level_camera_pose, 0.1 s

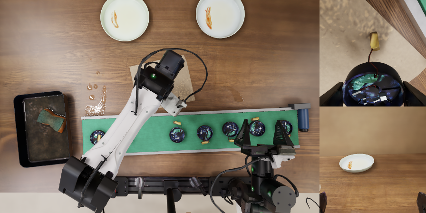R 297 563 -44, 4 5 100, 100 1 -4, 94. L -14 678 53, -1 100 0, -58 0 -81, 56. Camera 749, 0 100 1, 100 0 0
R574641239504505600600501496094 L496669263499600500442500419056

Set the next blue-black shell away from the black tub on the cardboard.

L489676268499600499432498426045
